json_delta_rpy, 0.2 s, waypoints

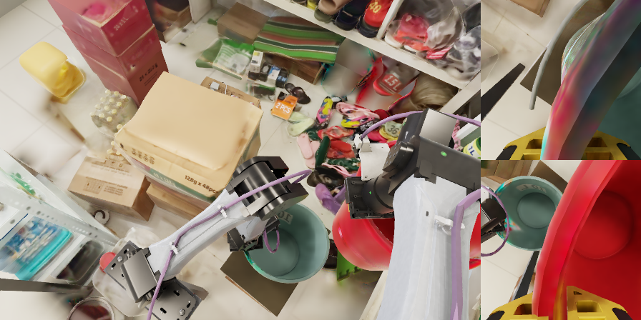R 355 -96 161, 14 6 -99, 60 -80 4, 5. L 236 77 -263, 12 3 -99, 63 -77 5, 4. Camera 89 -9 702, 34 25 -91, 59 -81 0

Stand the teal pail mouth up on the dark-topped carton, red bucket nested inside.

{"right": {"position": {"x": 0.0, "y": 0.0, "z": 0.1}, "grip": 0.00}, "left": {"position": {"x": 5.1, "y": -2.3, "z": 3.8}, "rotation": {"roll": -0.5, "pitch": -0.9, "yaw": -0.1}, "grip": 0.00}}
